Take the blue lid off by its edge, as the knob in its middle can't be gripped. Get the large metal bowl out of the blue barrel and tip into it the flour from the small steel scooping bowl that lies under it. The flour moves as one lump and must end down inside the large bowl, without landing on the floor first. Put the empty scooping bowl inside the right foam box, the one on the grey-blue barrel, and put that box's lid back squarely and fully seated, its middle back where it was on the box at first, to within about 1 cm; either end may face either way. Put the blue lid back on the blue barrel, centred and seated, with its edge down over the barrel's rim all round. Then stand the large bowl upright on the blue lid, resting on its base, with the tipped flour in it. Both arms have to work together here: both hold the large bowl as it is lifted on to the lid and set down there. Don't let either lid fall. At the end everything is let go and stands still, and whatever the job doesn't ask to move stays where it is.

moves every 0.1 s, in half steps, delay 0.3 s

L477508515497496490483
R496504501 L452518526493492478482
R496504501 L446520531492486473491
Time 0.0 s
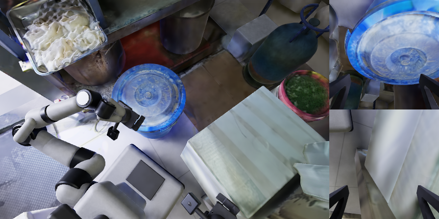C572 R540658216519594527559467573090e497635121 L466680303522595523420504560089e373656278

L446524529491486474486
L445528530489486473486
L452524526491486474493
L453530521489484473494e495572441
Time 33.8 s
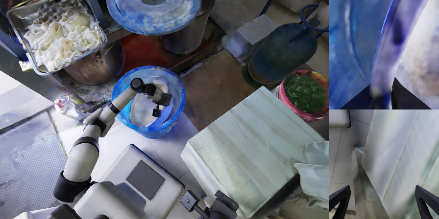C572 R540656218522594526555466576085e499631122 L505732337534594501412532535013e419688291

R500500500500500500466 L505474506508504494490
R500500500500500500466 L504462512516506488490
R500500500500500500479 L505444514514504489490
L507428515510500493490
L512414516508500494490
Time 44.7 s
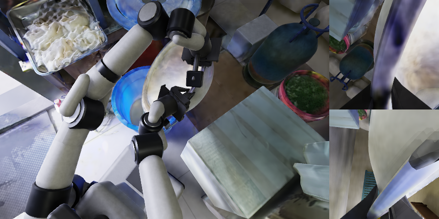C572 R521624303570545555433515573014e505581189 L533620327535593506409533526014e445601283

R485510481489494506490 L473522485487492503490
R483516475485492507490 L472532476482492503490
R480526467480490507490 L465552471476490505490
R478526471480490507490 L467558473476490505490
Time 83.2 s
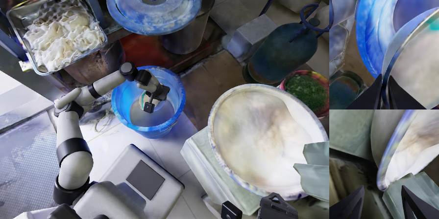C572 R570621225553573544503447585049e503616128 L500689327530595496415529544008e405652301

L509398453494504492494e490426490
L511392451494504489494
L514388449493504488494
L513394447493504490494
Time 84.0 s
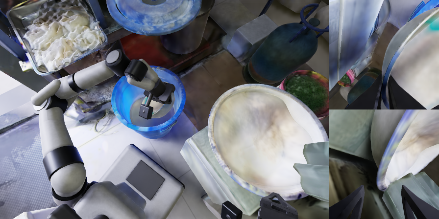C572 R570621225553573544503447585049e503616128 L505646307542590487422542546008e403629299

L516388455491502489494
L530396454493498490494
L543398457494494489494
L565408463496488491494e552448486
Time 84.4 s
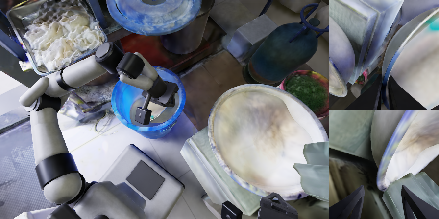C572 R570621225553573544503447585049e503616128 L507625296546587483426548547008e406619296

L581418468497482492494e563444480
L598426473498476491494
L602430475500476490494
L603434477500476493494
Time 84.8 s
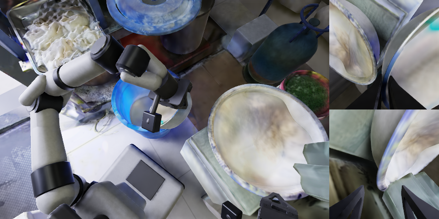C572 R570621225553573544503447585049e503616128 L518608288551585486424552539008e415611294

L604438478499476496494e590446449
L603436477501474494494e590442436
L603434477502474493494
L593450477497480490494
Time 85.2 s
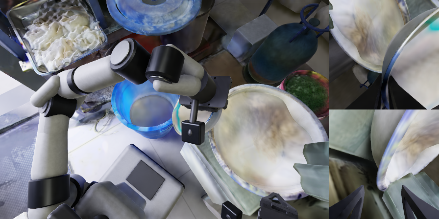C572 R570621225553573544503447585049e503616128 L538595284556583496420555526008e432602287

L582474482494484489494
L578488493493486490494
L550488507496488491494e535488463
L550500507492490486494e520496477
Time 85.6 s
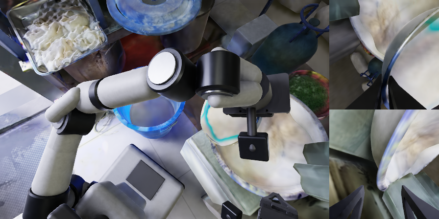C572 R570621225553573544503447585049e503616128 L556586278559581504420558515008e447594276

L530502507493494488494
L517500512494496492494
L502502516
L502500516
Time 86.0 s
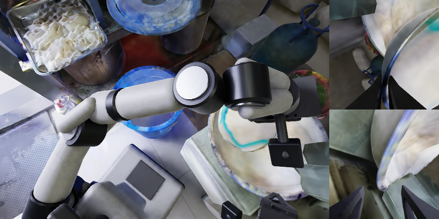C572 R570621225553573544503447585049e503616128 L566585277564576505423564507008e454593271

L501500514
L501500514
L501498514
L501498512
L499498506
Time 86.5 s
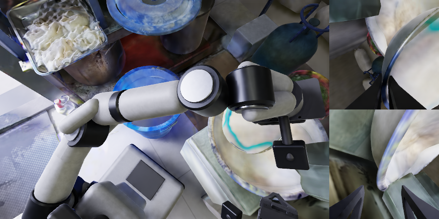C572 R570621225553573544503447585049e503616128 L566585277564577505423564507008e454594271

hold
hold
hold
hold
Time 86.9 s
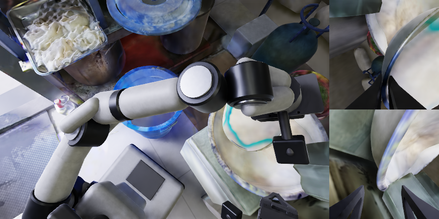C572 R570621225553573544503447585049e503616128 L566585279565576505424565506008e454594271

hold
L527514492494498492494
L553528487489494483494
L563542484488494481494
L563542484489492479494
L565532486491490472494
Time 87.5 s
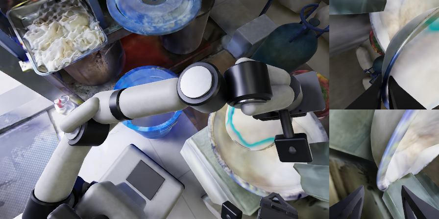C572 R570621225553573544503447585049e503616128 L570586280570571505429570501008e455595272

L547514502494484469494
L528504514498480471494
L515490523501478472494
L509480528503478470494
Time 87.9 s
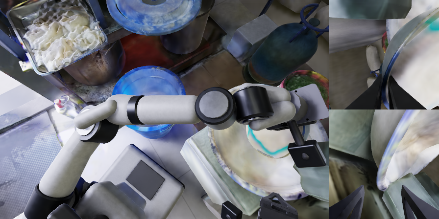C572 R570621225553573544503447585049e503616128 L582593278581558507443582491008e458600274

L507480532504478469494e502518516
L507482532504478469494e508522514
L507482530504476469494
L508482524505476471494
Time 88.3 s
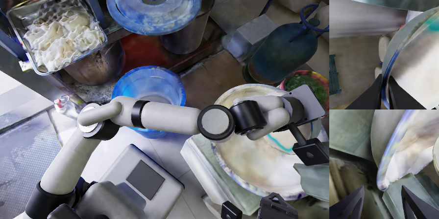C572 R570621225553573544503447585049e503616128 L585591282589540520462591483008e458602276

L506484508510480470494
L503484500511482469494
L499490488513484467494
L495490484514486466494
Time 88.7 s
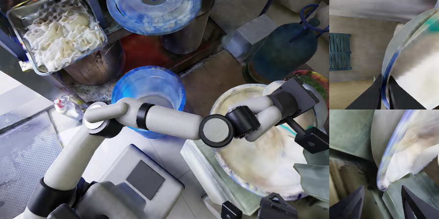C572 R570621225553573544503447585049e503616128 L585589290590522537485597479008e460607278

L492494476516486468494
L489496473517486467493
L493492478513492477493
L499502473509496483493
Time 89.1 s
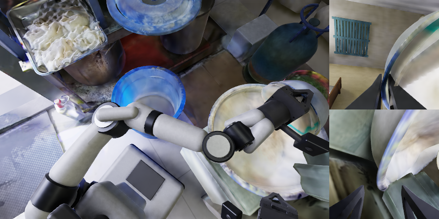C572 R570621225553573544503447585049e503616128 L584589290587500549508599485008e464612280

L497506477509494483493
L496508478509492483493
L501508482506498491493
L500502480507498490493e520536500
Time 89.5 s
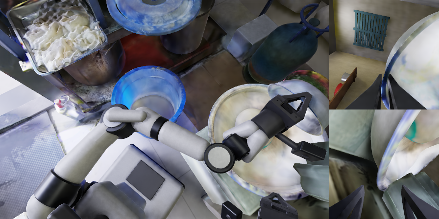C572 R570621225553573544503447585049e503616128 L581588288582482555525597494008e467617280

L497502480511496484493e524546499
L497510477507494482493
L499508476506496485493
L501502479504500492493
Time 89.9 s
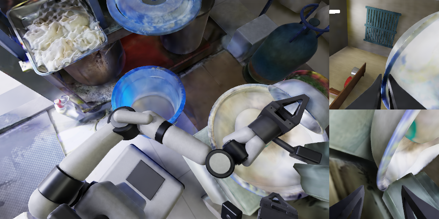C572 R570621225553573544503447585049e503616128 L580588287577473558534594500008e471623280

L502500486
L503500490
L503498490
L503498490
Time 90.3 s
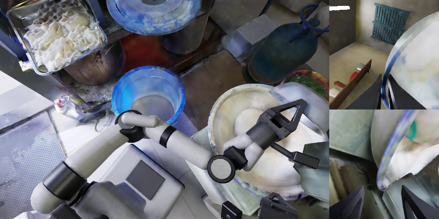C572 R570621225553573544503447585049e503616128 L580590285574468559539592502008e473627279

L503498490
L503500490
L502502493
hold
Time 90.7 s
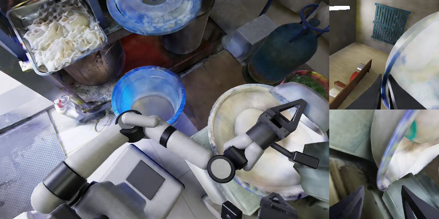C572 R570621225553573544503447585049e503616128 L580589284574467559540592502008e473627279

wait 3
L478492514503506510493
L455486530506512521493
L443478544509510521493
L439476559509506521493
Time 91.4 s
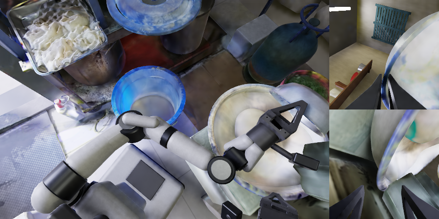C572 R570621225553573544503447585049e503616128 L580590283576469556537593502008e470626281

L439480552505510524493
L442474542506510521493
L440470546506510521493
L438476547505510524493e401480523
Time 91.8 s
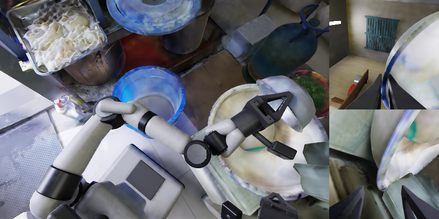C572 R570621225553573544503447585049e503616128 L569587290586480547521598504008e454619289

L438476547505508519493e412488517
L438476550506508518493
L438486550504510525493
L441488548503508523493
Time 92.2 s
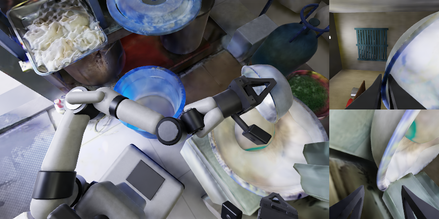C572 R570621225553573544503447585049e503616128 L558582297592491538507599507008e435614294

L438498547501504522493
L434516543499504526493
L442520539497500525493
L447530533496494521493
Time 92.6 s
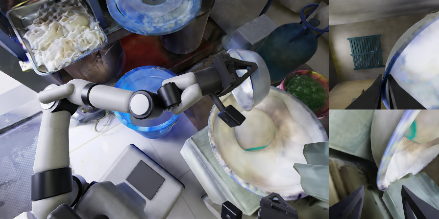C572 R570621225553573544503447585049e503616128 L548580304595505531491599512008e421611294

L453544521494492522493e457504493
L454560512494494525493e457504493
L470538513494496515493
L469540516494492515493
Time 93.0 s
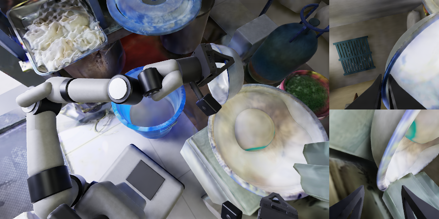C572 R570621225553573544503447585049e503616128 L538587309592522532474596510008e410610292

L464550512493490518493
L459566512491488522493
L470540510495492514493
L470536510495490514493
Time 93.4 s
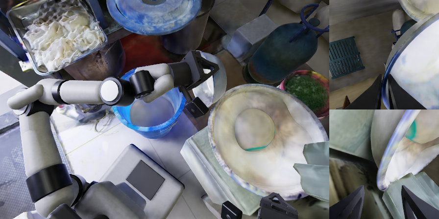C572 R570621225553573544503447585049e503616128 L532598311587534534461592507008e405610291

L464548510493490518493
L457564510493488523493
L470542510494492515493
L469538512495490514493
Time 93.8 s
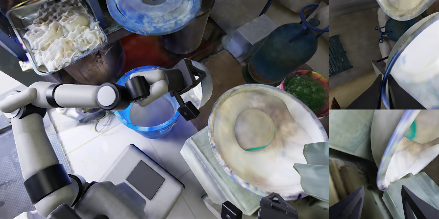C572 R570621225553573544503447585049e503616128 L526608312581545538450587502008e400610289

L464546510495490516493
L456564511494488522493
L469540512497490515493
L469536512497490515493
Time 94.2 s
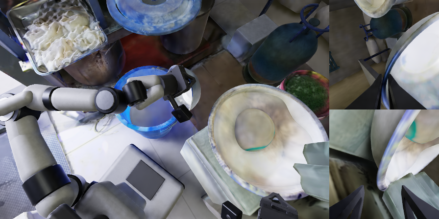C572 R570621225553573544503447585049e503616128 L520619313572556539440580496008e397609287

L464546510496490518493
L456564511494488522493
L469542512495490514493
L472538506495490514493
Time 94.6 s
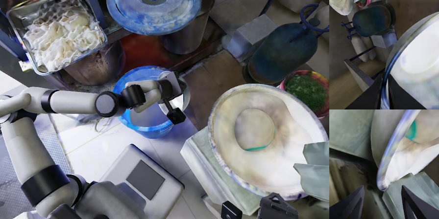C572 R570621225553573544503447585049e503616128 L514629314563566541431572491008e395609285

L467550500493488518493e496488485
L460570493489486521493e496488485
L475538494494490512493
L481528489494492509493
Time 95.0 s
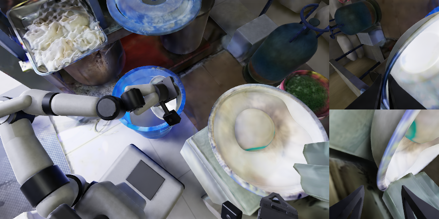C572 R570621225553573544503447585049e503616128 L509640315552574543423562485008e394609284

L475546481493490513493
L470568470488488517493
L481546479491492512493e507490492
L484538479492492509493e508486491
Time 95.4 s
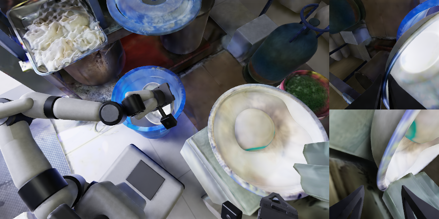C572 R570621225553573544503447585049e503616128 L503650313542580542420554476008e394608282

L481540479490490510493
L477556470487488513493
L481546475490492510493
L481548469489494511493
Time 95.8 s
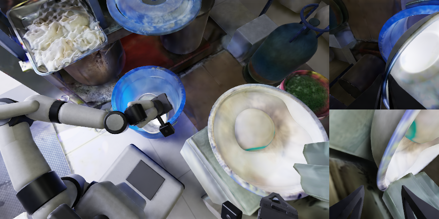C572 R570621225553573544503447585049e503616128 L499661309533586539417546469008e396607282

L477556473488488514493e520492500
L472570466485488517493e527492502
L482542473489492511493
L485534484492490509493
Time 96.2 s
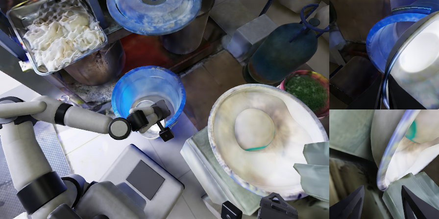C572 R570621225553573544503447585049e503616128 L496670303524590536416538462008e398608283

L480548480491488512493
L472570466485488517493
L479552473487492513493e525500506
L479550473489490511493e528500507
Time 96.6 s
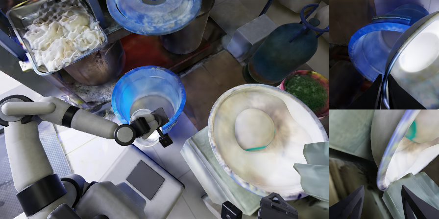C572 R570621225553573544503447585049e503616128 L493679298516594532415529456008e403608285

L479548476491488512493
L474562467487488515493
L477552473485490514493
L475554474488490514493
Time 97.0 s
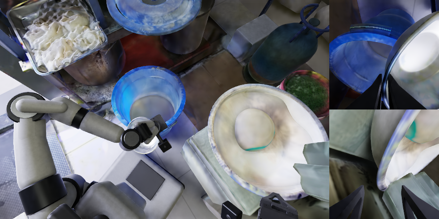C572 R570621225553573544503447585049e503616128 L490689293508596526416520450008e408609287

L472558473488488514493
L468572462483486518493e540530520
L471554469487490515493e530518513
L475548474488492514493
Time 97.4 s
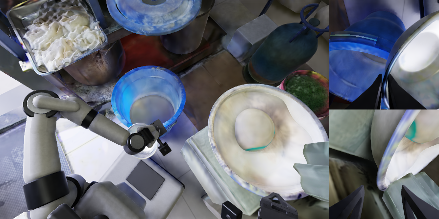C572 R570621225553573544503447585049e503616128 L487700288499598521417511445008e414613291

L475554471488488514493
L469570463486486518493
L471554462485490517493
L473552468487492513493
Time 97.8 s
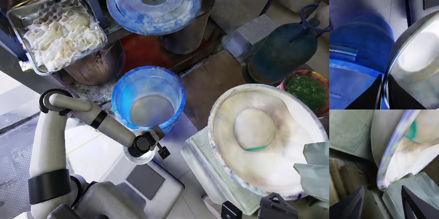C572 R570621225553573544503447585049e503616128 L483710284490599514420501439008e420619294

L475558474487492513493e522536509
L469574469485492517493e527546509
L471554469488496514493
L475552471489496511493
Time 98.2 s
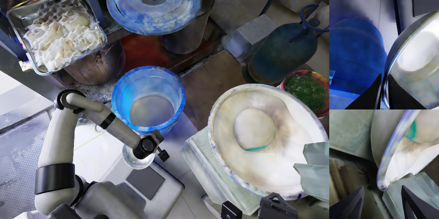C572 R570621225553573544503447585049e503616128 L481721279484598507424492436008e425627297

L478560474489498511494
L475576474489498511493
L475554474489498509493
L478552474489500509494
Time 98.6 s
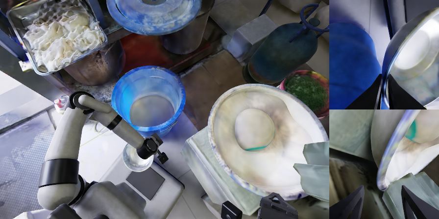C572 R570621225553573544503447585049e503616128 L478732276478598501425484436008e429635298

L480562477489500509494
L479576479489500509493
L476554475489500509493
L477552473487500510494
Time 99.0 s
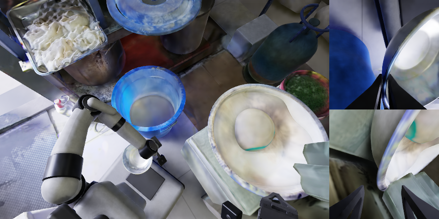C572 R570621225553573544503447585049e503616128 L476744273476597497424479438008e431643299

L479562473487500510493
L480568477490500510493
L475550474490500510493
L479540473489500509493
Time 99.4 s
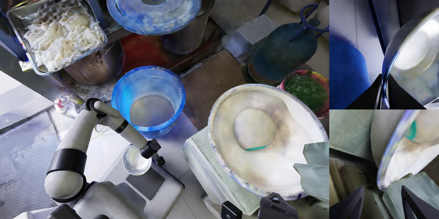C572 R570621225553573544503447585049e503616128 L475756271473596493424475440008e433651298

L482538476490498507493
L481536485493498508493
L481528485495498506493
L485522484495498506493
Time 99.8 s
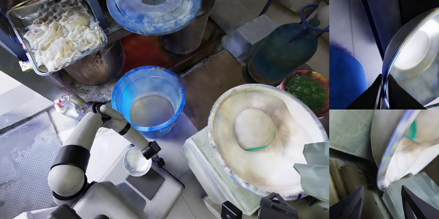C572 R570621225553573544503447585049e503616128 L473765268471595490424471442008e434658297

L487520487496498505493
L483522485495498506493
L484520482494498505493
L484520482494500505493
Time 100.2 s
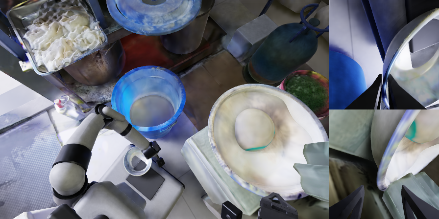C572 R570621225553573544503447585049e503616128 L473769269471595490424470442008e435660297

L483520481494500505493
L481518479495498506493
L479514476493498508493
L476512475493498508493
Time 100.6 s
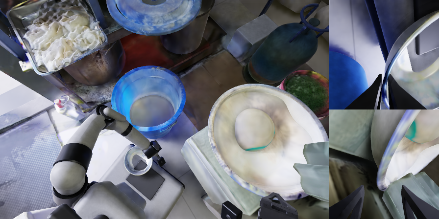C572 R570621225553573544503447585049e503616128 L474771270471595490424471442008e436662296

L478512474492498506493
L478512474492498506493
L476512475492498506493
L478510474492498506493
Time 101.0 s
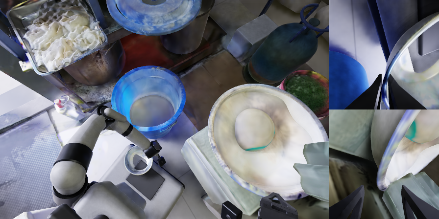C572 R570621225553573544503447585049e503616128 L474771271471595491424471441008e436662296

L478510474492498506493
L477512473492498506493
L484508482495498504523
L491504492497500502523
L500472497497500502521
L510442503500498503505
L506414505503498500505
L500406513509496498500
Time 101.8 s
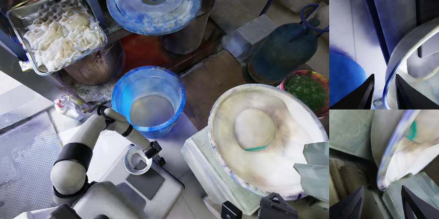C572 R570621225553573544503447585049e503616128 L475771270472596491423472443030e436660296

L484398522518496494510
L482392526525498486508
L479388529526498485512
L476390531526498485508
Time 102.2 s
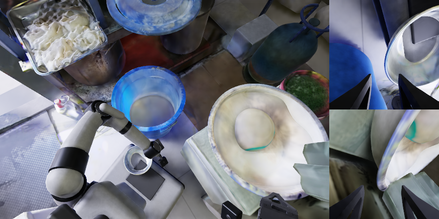C572 R570621225553573544503447585049e503616128 L479752273478597499421481442038e433649298

L476390534526498485511
L477390535528496484507
L479398551529492483508
L479408564529490483505
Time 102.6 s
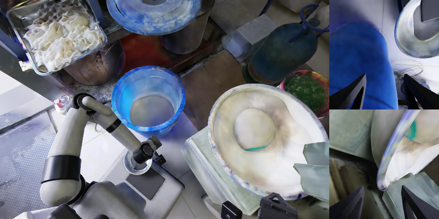C572 R570621225553573544503447585049e503616128 L479728278493598519419506442052e425634298

L481420587529484483500
L482430595528480484500
L481440600527478482500e453460471
L483440599528478481500e459464473
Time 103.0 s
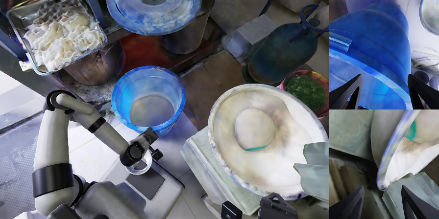C572 R570621225553573544503447585049e503616128 L477709291506592540424530442059e414622294

L482444602527478482500
L481446600524478482500
L478448600524478482500
L481446600524478482500
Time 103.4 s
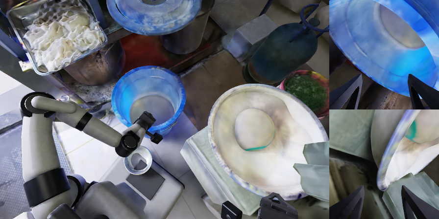C572 R570621225553573544503447585049e503616128 L477695311515579560438554444059e405615289

L479456597522478483500
L478456600524478482500e491506502
L477456595523478480500e494508505
L484454591520480480500
